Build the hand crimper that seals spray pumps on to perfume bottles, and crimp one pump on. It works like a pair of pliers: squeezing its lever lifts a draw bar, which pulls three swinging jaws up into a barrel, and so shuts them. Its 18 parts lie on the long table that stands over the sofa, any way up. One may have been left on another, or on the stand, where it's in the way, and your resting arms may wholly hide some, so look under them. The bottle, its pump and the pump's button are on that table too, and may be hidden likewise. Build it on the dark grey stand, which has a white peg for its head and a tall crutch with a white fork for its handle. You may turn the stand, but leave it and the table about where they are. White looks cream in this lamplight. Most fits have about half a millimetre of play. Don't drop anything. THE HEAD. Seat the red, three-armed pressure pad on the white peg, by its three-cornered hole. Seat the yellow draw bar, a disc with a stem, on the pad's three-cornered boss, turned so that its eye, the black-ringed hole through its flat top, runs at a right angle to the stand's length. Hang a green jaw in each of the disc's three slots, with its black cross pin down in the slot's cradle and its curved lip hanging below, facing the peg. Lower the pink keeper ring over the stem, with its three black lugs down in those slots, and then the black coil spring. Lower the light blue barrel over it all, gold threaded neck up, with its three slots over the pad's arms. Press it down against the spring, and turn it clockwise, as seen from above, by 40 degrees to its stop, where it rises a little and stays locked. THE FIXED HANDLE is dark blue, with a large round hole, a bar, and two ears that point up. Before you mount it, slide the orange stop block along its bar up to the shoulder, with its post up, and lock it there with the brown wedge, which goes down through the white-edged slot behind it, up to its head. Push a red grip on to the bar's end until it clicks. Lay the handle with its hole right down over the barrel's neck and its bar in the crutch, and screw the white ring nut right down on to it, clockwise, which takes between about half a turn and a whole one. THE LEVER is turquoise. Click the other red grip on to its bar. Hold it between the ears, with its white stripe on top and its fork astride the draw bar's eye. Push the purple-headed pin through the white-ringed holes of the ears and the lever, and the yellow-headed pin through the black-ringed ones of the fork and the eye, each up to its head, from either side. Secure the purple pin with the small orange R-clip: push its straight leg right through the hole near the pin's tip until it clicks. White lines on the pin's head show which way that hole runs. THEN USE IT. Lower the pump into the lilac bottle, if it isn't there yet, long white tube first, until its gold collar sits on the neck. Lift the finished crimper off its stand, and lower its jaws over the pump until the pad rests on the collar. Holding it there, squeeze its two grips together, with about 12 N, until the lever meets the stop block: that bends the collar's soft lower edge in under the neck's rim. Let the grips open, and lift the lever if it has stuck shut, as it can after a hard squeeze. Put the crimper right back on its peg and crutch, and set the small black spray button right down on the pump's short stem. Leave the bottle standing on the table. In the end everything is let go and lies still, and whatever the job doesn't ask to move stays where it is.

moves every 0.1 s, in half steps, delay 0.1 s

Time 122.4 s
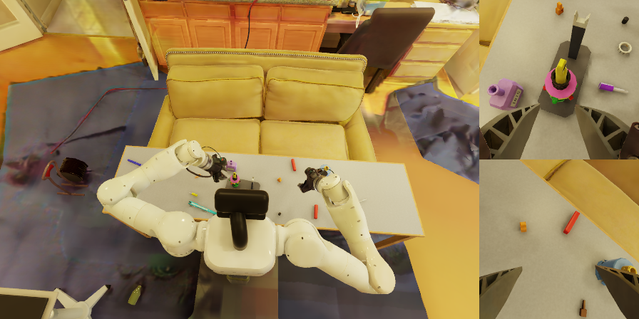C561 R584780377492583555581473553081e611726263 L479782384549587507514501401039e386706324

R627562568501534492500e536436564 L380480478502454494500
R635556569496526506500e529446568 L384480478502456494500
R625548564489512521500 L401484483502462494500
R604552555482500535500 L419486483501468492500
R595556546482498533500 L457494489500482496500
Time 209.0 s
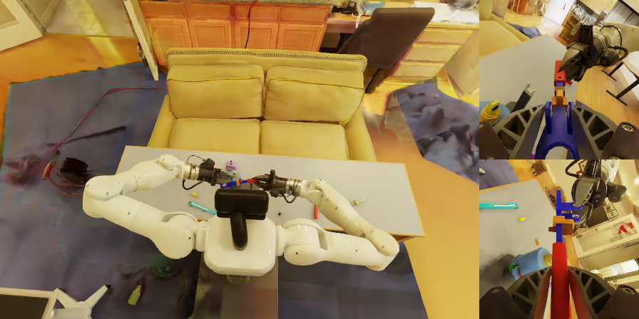C561 R516770372409527531491413549015e617720282 L490764369593536496516449415027e385687320

R500500500500500500515
R500500500500500500515
R500500500500500500511
L494506504
L494506504
L496504504
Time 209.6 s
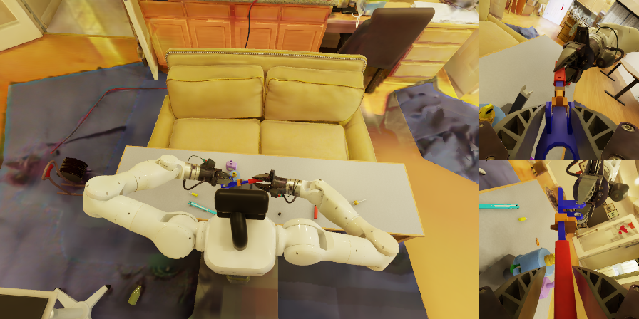C561 R516770372409527531491413549028e617720282 L491763368594535495514449415027e385687320

L498504502
hold
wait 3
R525492490
R553484480
R568488473500498494523
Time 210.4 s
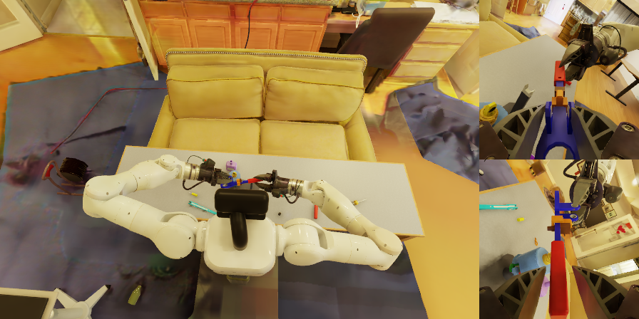C561 R521767371409525532493413548028e618709284 L491763368594535496515449415027e386687321

R570496471497496490523
R578514469498488470513 L511500513516512499490
R586524472503482454500 L522500529530524498490
R587522476506478445500 L526500536536530498490
R587524476506476443500e453402513 L526502536536530498490
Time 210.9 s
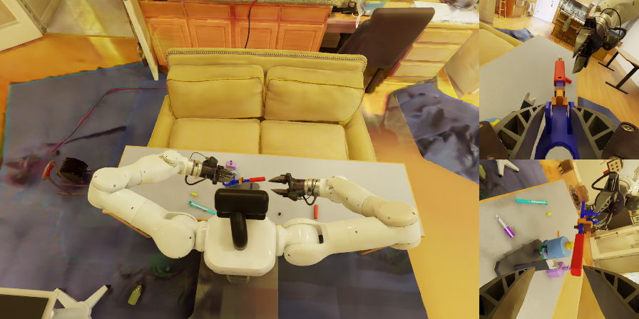C561 R539769364415547523466417544051e614676293 L494763372593535490504462408027e390685328

R582522474506474443500e449410511 L526502536534530500490
R580522475506474445500 L524502536534528500490
R577520477507476447500 L525504538536528498490
R573518479505480452500 L525508538534528498490
R539510487502488474500 L516524527520516499490
